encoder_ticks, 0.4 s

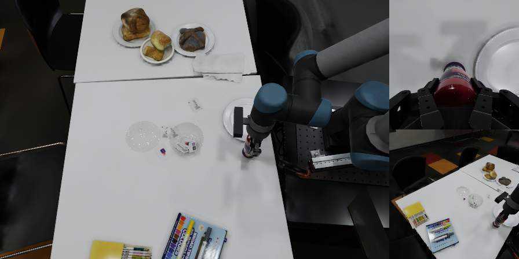R joints -187 -92 144 -143 -90 -7, 340 93 98, 0 0 -100, 0 -100 0, 49. Camera 505 546 1060, 3 -46 -89, -100 -7 0
-79,1005,3689,425,1025,1971,49

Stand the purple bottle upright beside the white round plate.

-80,1039,3702,380,1025,1970,9
